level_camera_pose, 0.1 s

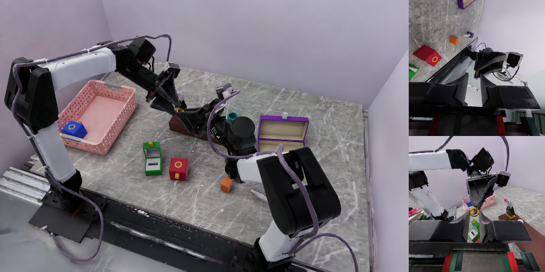R -63 554 528, -75 -24 62, 54 33 78, 23. L -87 559 556, 84 41 -36, 45 -89 5, 32. Camera 799, 0 78 62, 100 1 0
R484638382425476562554533578023 L478640389584541464545411505032

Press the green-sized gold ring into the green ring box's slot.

R484638382425476562553533578000 L479638388585541465544410503033
